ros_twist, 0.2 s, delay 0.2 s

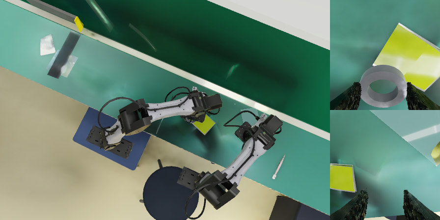R 261 -291 133, 17 15 -97, -33 -92 -20, 40. L 259 -65 72, 0 -1 -100, 18 -98 1, 51. Camera -12 -55 1403, 18 8 -98, 41 -91 0

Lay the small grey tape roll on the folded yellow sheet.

right_twist: {linear: {x: 0.003, y: -0.030, z: 0.018}, angular: {x: -0.07, y: -0.01, z: 0.02}}
right_gripper: {position: 0.040}
left_twist: {linear: {x: 0.022, y: -0.064, z: -0.040}, angular: {x: 0.00, y: 0.00, z: -0.03}}
left_gripper: {position: 0.047}
